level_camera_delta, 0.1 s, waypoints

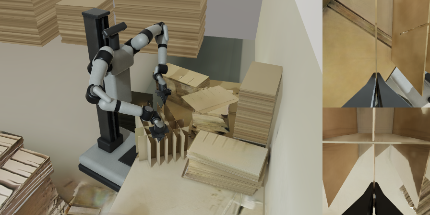R -15 1168 1369, -4 99 11, 95 0 32, 2. L 22 1171 1768, 10 94 -32, -95 0 -31, 1. Camera 1361, 0 56 83, 100 0 0

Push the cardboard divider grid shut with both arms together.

R482496499500500500498 L496496489499499499499
